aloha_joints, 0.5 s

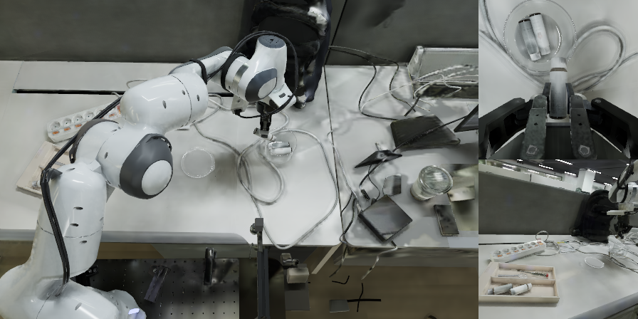R joints -22 50 -21 -73 10 111 55, 549 -446 151, -20 -1 -98, -97 14 20, 21. Camera -40 -352 1150, 44 -1 -90, 0 -100 1
[-0.380, 0.867, -0.375, -1.277, 0.179, 1.946, 0.963, 0.24]

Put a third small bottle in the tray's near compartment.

[-0.155, 0.535, -0.423, -1.869, 0.082, 2.254, 1.066, 0.13]
